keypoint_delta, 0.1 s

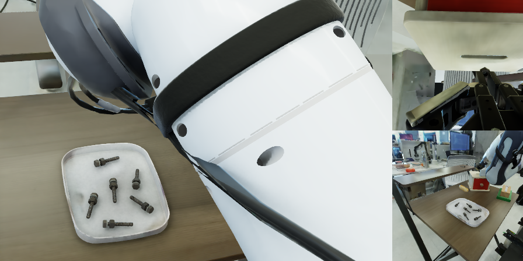R 223 548 883, 35 57 74, -91 1 42, 11. Camera 690, 9 63 77, 99 -15 0

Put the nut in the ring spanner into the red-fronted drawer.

R501505499489501505509501495
